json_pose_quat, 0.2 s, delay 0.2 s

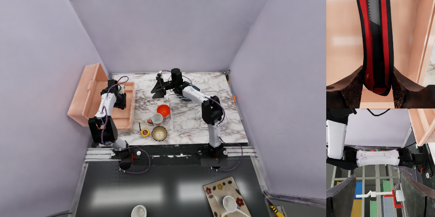R 328 105 269, -26 96 -5, 7 -4 -100, 64. L 323 348 122, 37 1 -93, 2 -100 0, 39. Camera -167 41 950, 49 0 -87, -1 -100 0
{"right": {"position": [0.328, 0.105, 0.269], "rotation": [0.685, -0.716, -0.117, 0.069], "gripper": 0.064}, "left": {"position": [0.323, 0.348, 0.122], "rotation": [0.002, -0.982, -0.010, -0.187], "gripper": 0.039}}

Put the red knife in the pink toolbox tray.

{"right": {"position": [0.328, 0.105, 0.271], "rotation": [0.685, -0.716, -0.116, 0.068]}, "left": {"position": [0.310, 0.350, 0.093], "rotation": [0.002, -0.987, -0.005, -0.160], "gripper": 0.000}}
